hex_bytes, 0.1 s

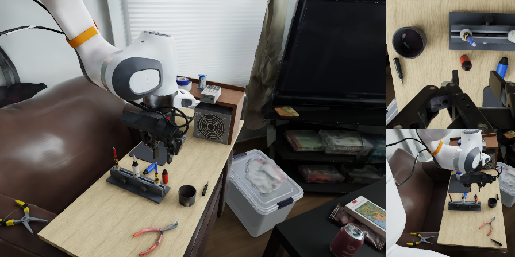R -74 417 513, 0 100 0, -92 0 40, 45. Camera 744, 2 52 85, 100 -4 0

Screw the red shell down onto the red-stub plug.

8008008008008008007E5
